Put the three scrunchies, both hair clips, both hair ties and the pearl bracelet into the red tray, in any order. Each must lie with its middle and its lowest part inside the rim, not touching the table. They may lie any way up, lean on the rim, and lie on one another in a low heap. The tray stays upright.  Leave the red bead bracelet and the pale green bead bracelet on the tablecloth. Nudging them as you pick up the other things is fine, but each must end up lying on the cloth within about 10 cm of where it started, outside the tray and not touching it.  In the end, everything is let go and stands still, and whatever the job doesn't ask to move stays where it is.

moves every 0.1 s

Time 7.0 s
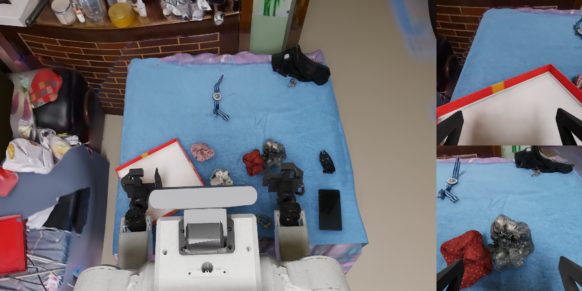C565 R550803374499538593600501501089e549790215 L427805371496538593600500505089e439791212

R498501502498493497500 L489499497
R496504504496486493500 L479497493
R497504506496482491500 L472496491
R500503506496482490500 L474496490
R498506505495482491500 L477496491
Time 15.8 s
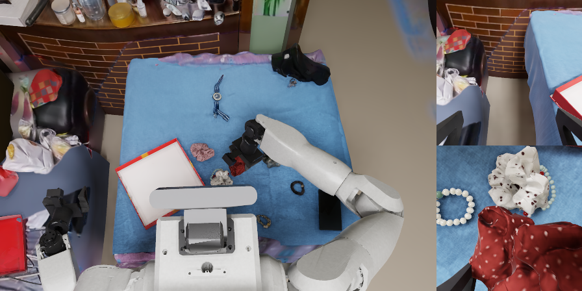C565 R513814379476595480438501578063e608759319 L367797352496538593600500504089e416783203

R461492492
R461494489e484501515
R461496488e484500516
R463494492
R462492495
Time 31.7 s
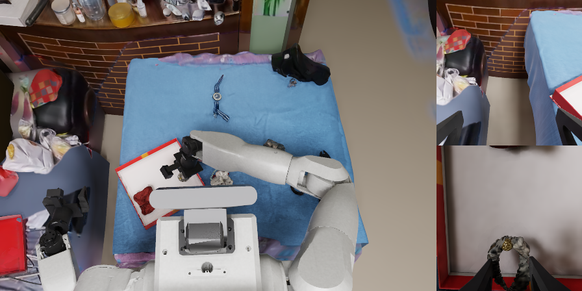C565 R460820370474595486447499585034e575761338 L367797352496538593600500504089e416783203

R482510502499508500500
R484513505499510500500
R484515508499511500500
R488509500499505500500
R493509497
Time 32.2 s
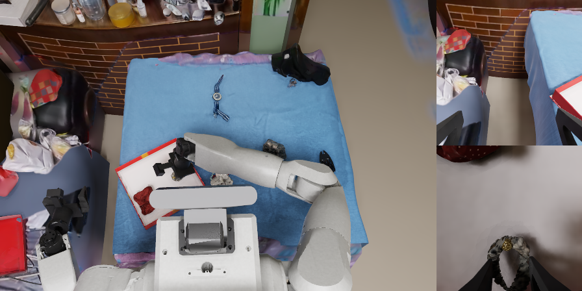C565 R454826372472595489459499591034e569765336 L367797352496538593600500504089e416783203

R497509498e495509493
R498511500e495509492
R498512497
R498510496
R498505498
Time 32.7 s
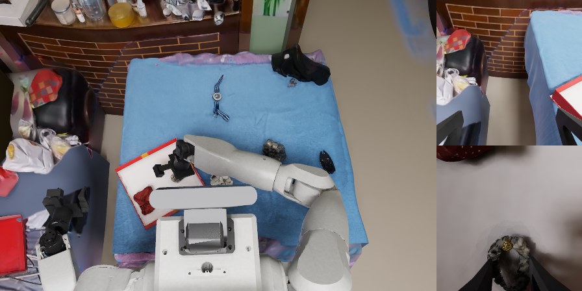C565 R454830372472595488459499591034e567768334 L367797352496538593600500504089e416783203

R498505499
R499506499
R499507498
R499505498500500500520
R499502498500500500520
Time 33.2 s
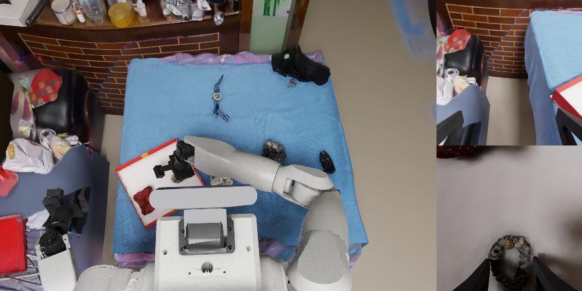C565 R454832373472595489460499591046e567769333 L367797352496538593600500504089e416783203

R499501498500500500513
hold
hold
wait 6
R501485500
R503470500
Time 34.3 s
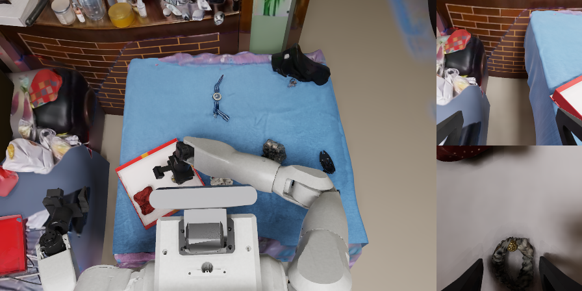C565 R453832372472595488460499592053e567769333 L367797352496538593600500504089e416783203

R512464499
R522465504
R534477504
R540488500
R541492497e535497486
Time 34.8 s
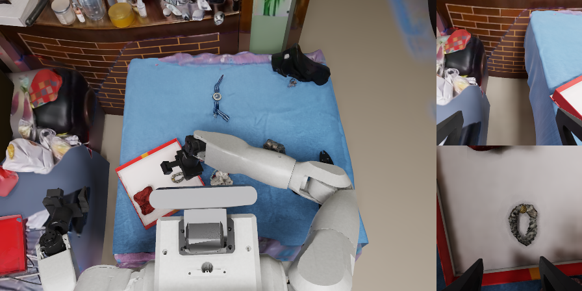C565 R465817371472595489459498591053e579764334 L367797352496538593600500504089e416783203

R541493496499502500495e534498483
R539494494499502500495
R540495494
R540496495
R541496495
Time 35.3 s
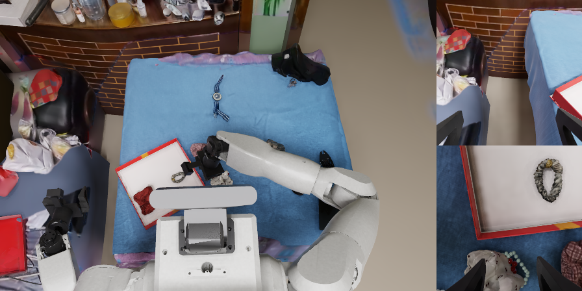C565 R483814368472595489460499592048e595761327 L367797352496538593600500504089e416783203

R541497495
R541499494500502500495e531495477
R541501494500502500495e530495475
R540503491
R541504492
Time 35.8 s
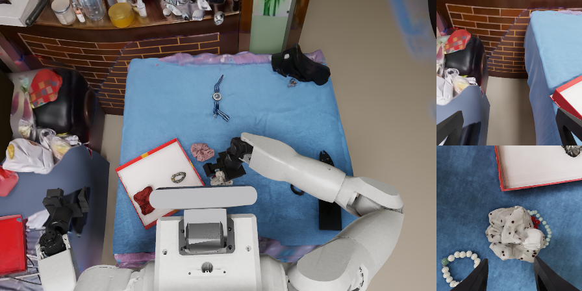C565 R501814366471595489461499592043e610757318 L367797352496538593600500504089e416783203

R540501494
R540500495
R540501495499502500495
R540503493499502500495
R540504493
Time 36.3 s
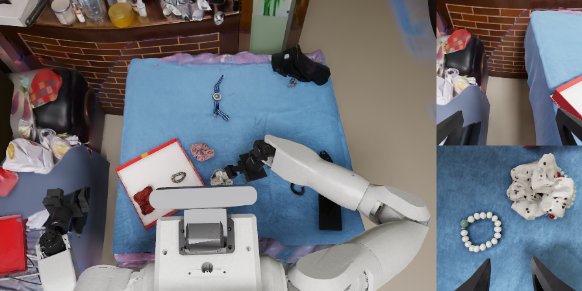C565 R520815364471595490462499593038e623751308 L367797352496538593600500504089e416783203

R541503493
R541503494
R540503494e520486476
R540503493499502499500e518486476
R539505491
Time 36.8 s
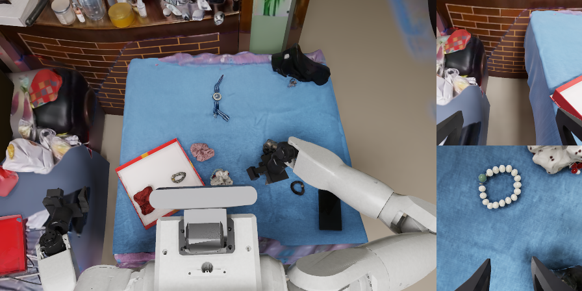C565 R538816363471595490463498593038e633744298 L367797352496538593600500504089e416783203

R539505491
R540504493
R541502495
R541502495
R541503494500502499500
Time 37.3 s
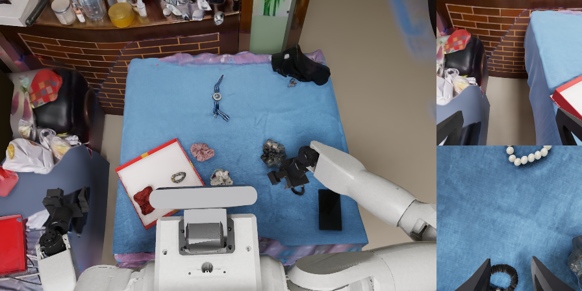C565 R556818360471595490463499593038e641735289 L367797352496538593600500504089e416783203

R539503494
R535502494
R526501497
R521501498
R518500499
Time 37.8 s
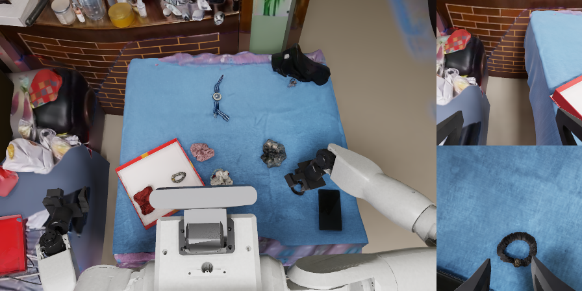C565 R569819358471595490464499593038e645727283 L367797352496538593600500504089e416783203

R516500498
R513500498500502500500
R511500499500502500496
R510499499500501500496
R509499499
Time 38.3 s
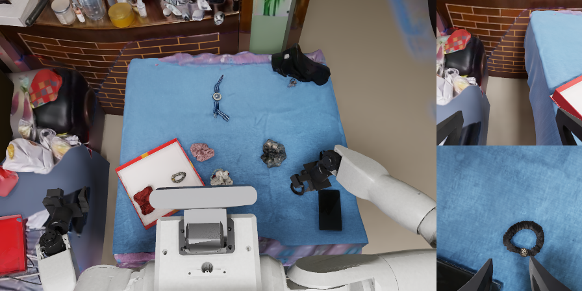C565 R573820358471595490465499594034e646725281 L367797352496538593600500504089e416783203

R510499500
R510500499
R506499500
R503499500
hold
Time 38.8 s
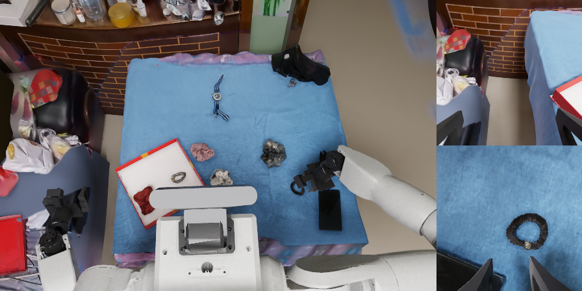C565 R576820357471595490465499594034e647724280 L367797352496538593600500504089e416783203

hold
hold
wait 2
R495513499
R490527498
R487533497
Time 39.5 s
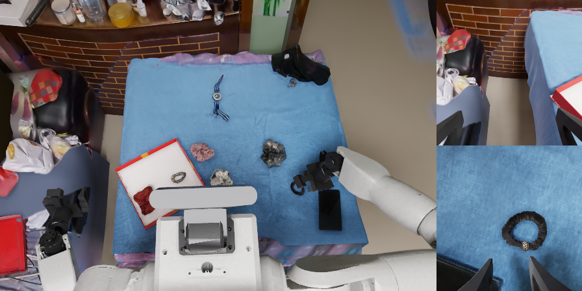C565 R577823359471596492466498594034e646725281 L367797352496538593600500504089e416783203

R484534493
R489524496
R494515499
R497508500
R498506500
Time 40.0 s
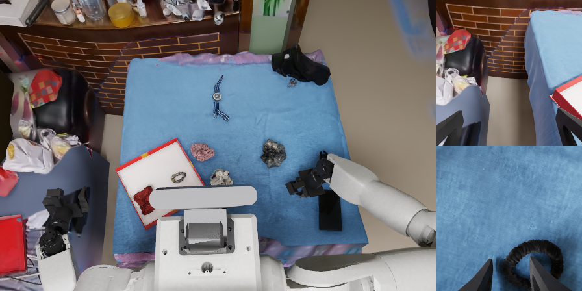C565 R571834356470595490466499594034e643733283 L367797352496538593600500504089e416783203

R499505500
R499504500
R499502500500500500495
R499501499500500500495
R499501499500500500490
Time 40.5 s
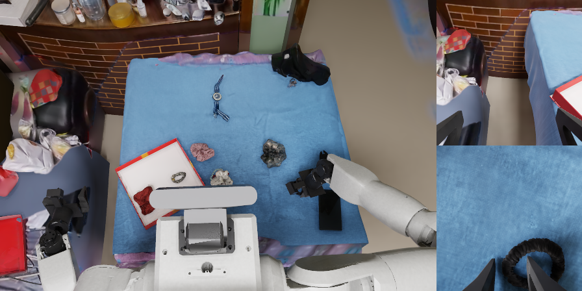C565 R572835356471595491466499594028e643733283 L367797352496538593600500504089e416783203

R499501500500500500490
R499501500500500500490
R499501500500500500490
R500500500500500500491
R500501500500500500493
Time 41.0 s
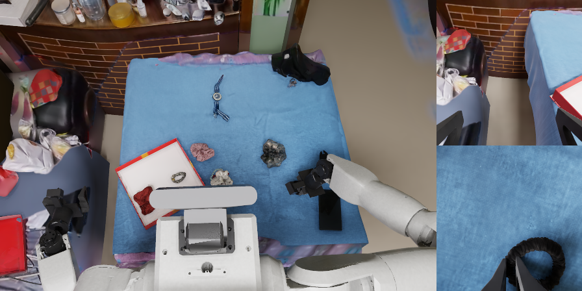C565 R571835356470595491466498594008e643733283 L367797352496538593600500504089e416783203

R500501499499500500495
R500500499499500500495
R500500500500500500495
R500500500500500500495
R500499499500500500505
R500497499
R500490500
R501485500
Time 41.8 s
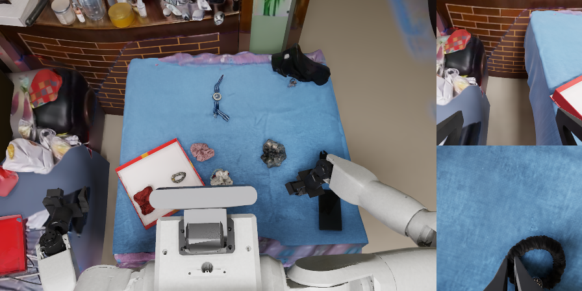C565 R571834355471595490466500594007e643733283 L367797352496538593600500504089e416783203

R501471501
R502460503
R502469507
R502486507
R502498502
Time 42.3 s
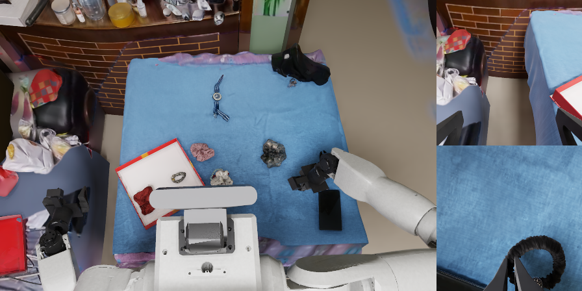C565 R572823357471595491466499594007e646727282 L367797352496538593600500504089e416783203

hold
hold
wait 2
R485497504500499500500
R471495507500498500500
R460494509500496501500
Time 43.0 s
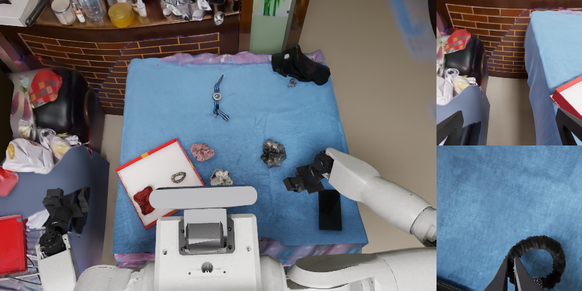C565 R566823356472595488465501594006e644730284 L367797352496538593600500504089e416783203

R458491512501496501500
R461491512501497500500
R462491512502497501500
R461492512501497501500
R462493511501497500500
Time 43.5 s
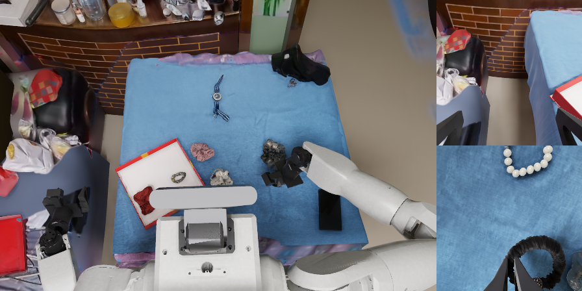C565 R547820360472595487461501592006e637740293 L367797352496538593600500504089e416783203

R462492511501497500500
R462491511501496501500
R462491512501496501500e478523519
R462492513501497500500e476523520
R460493511501498501500
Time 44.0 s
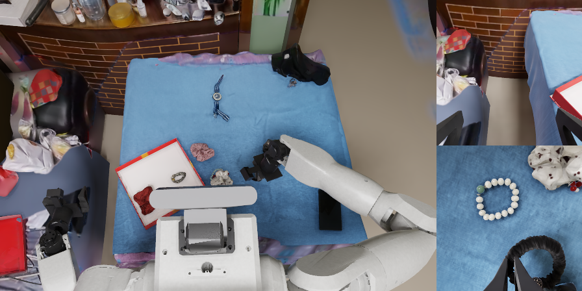C565 R529816364472595487456500590006e626750303 L367797352496538593600500504089e416783203

R461495508501497501500
R463493511501497500500
R463491513501497500500
R462491514502497500500
R462492512501497500500
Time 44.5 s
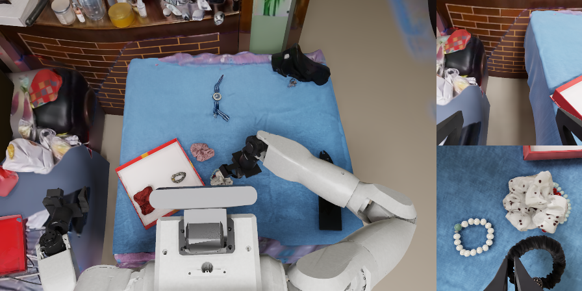C565 R511814367473595485452500588006e614757313 L367797352496538593600500504089e416783203

R462494511501497500500
R462495513501497500500
R462496512
R462497512501498501500
R462498511501497501500
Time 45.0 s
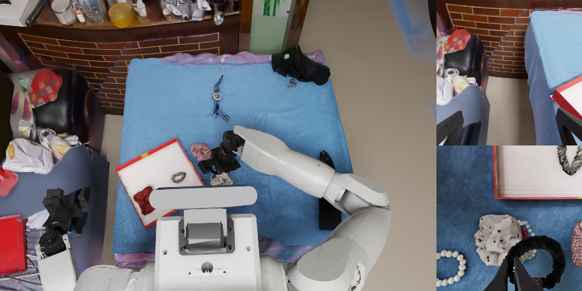C565 R493814370473595484448500586006e600762323 L367797352496538593600500504089e416783203

R463499511501497500500
R462500511501497500500
R461501511501497500500
R462502511501497500500
R463503510501497500500
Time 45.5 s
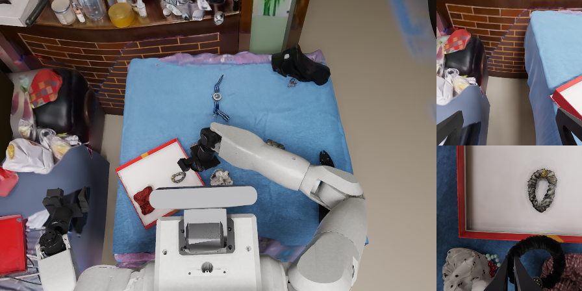C565 R475816374474595483445500583006e583765331 L367797352496538593600500504089e416783203

R462503511501497500500
R463504511501497500500
R462503511501497500500
R462503510501497500500e465496517
R462504511501497500500e464495516
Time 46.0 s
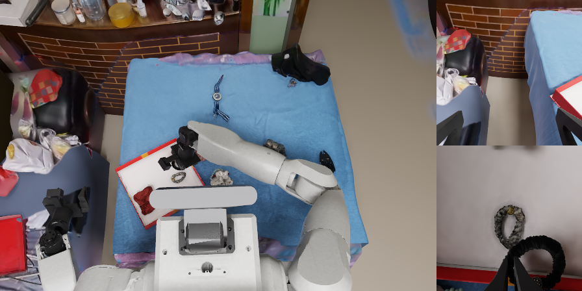C565 R459819377475595482442500581006e568766336 L367797352496538593600500504089e416783203

R462502512501497500500
R461502512501497501500
R461502511501497501500
R462504509501497500500
R465505508501497500500
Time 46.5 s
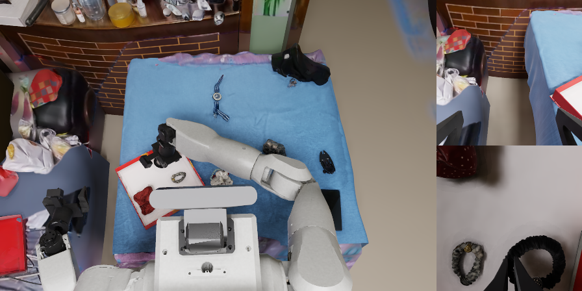C565 R440823381475595480438500578006e549765340 L367797352496538593600500504089e416783203

R476501506
R485506505
R490511505501499500500
R493515506
R493512504
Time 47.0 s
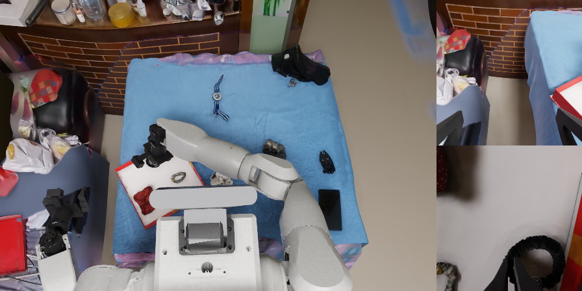C565 R433827384475595481437499577006e540764340 L367797352496538593600500504089e416783203

R493508503
R495507500
R498508499
R501507500
R502508500
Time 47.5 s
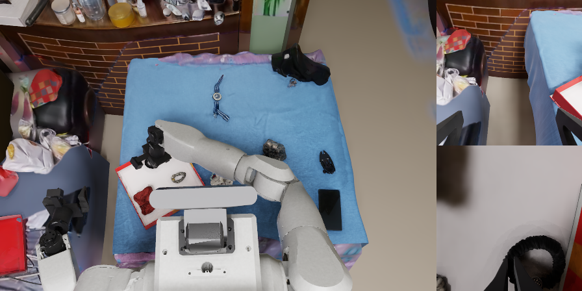C565 R431830383475595481436499577006e537765339 L367797352496538593600500504089e416783203

R501508501
R500508501
R500505500500499499522
R500502500500499499522
R500500501500499500514
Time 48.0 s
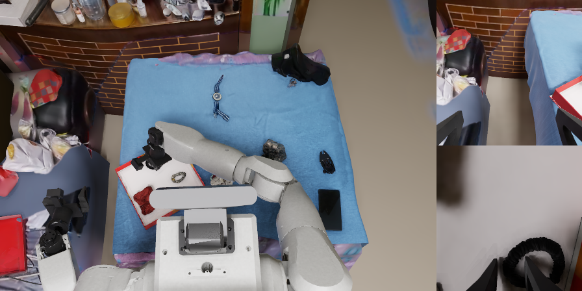C565 R431832383475595481436499577026e536765339 L367797352496538593600500504089e416783203

hold
hold
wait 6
R501485500
R502470499
R509464498
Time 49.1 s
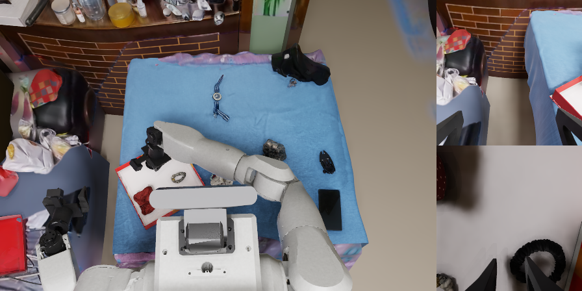C565 R431827381476595479435500576027e539765340 L367797352496538593600500504089e416783203

R519465500
R532480497501501500516
R538492493500501499516
R540496490500500499509
R539498488499500500512
